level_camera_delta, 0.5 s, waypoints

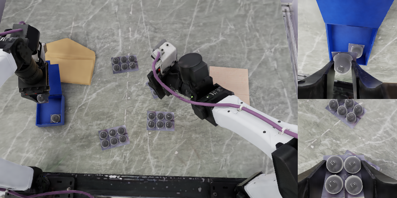R 32 720 321, -64 51 57, 67 1 74, 50. L -325 741 263, -13 99 5, 98 12 14, 23. Camera 833, 1 94 33, 100 -1 0

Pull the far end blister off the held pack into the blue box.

R561502511500467500495 L488519505505505502494
